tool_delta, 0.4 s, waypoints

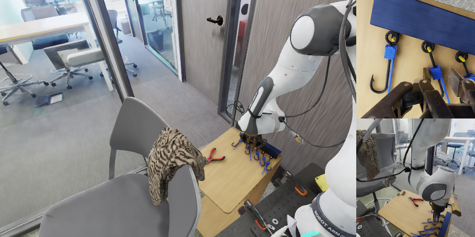R 328 802 606, -3 100 -4, 81 0 -58, 32. Camera 840, -6 67 74, 100 9 0

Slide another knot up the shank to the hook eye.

R501498499503502496499
